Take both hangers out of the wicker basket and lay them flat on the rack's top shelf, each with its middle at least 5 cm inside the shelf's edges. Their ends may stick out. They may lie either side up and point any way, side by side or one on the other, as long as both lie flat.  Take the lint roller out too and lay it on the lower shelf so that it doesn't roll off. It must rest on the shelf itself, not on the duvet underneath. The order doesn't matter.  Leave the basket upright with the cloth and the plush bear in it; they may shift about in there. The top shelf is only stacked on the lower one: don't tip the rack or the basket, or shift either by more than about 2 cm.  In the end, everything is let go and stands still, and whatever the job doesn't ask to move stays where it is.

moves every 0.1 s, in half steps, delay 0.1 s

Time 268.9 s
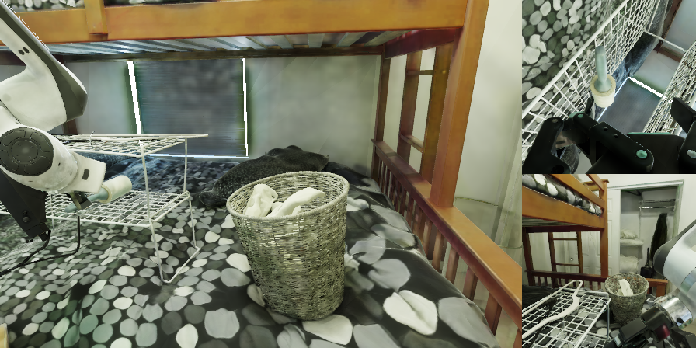C518 R381565435464543583446418518089e387453307

R499504502
R500504502
hold
hold
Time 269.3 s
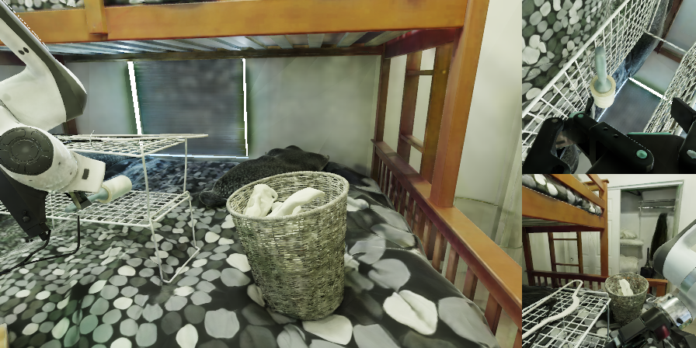C518 R381565435464543583446418519089e387452307

hold
hold
hold
hold
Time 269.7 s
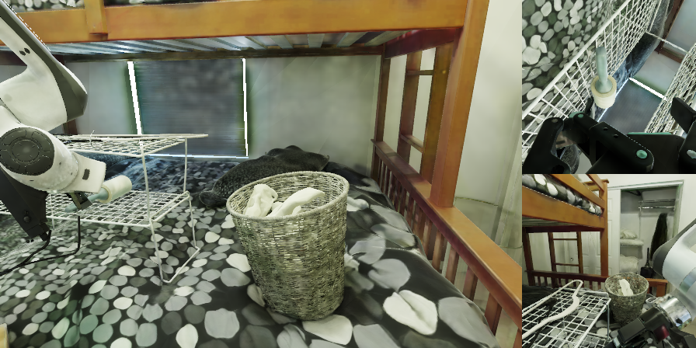C518 R381565435464543582446418519089e387452308

hold
hold
hold
hold
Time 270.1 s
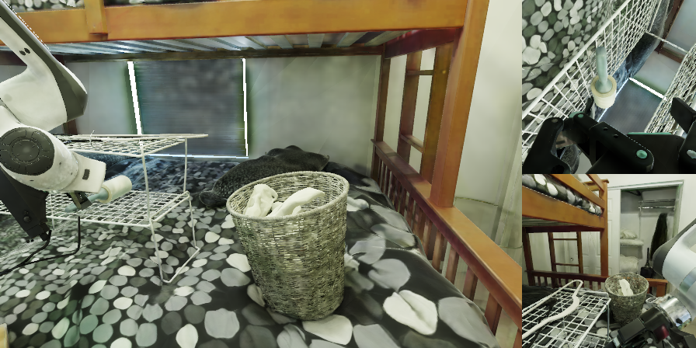C518 R381565435464543582446418519089e387452308

hold
hold
hold
hold
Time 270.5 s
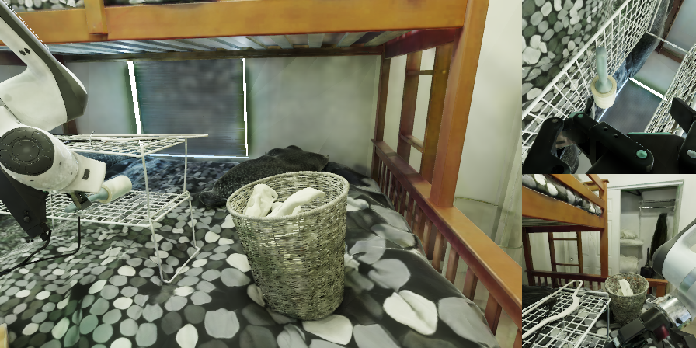C518 R381565435464543582446418519089e387452308

hold
hold
hold
hold
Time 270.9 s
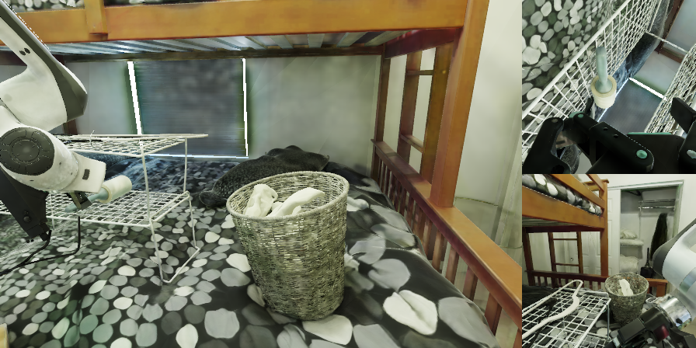C518 R381565435464543582446418519089e387452308

done
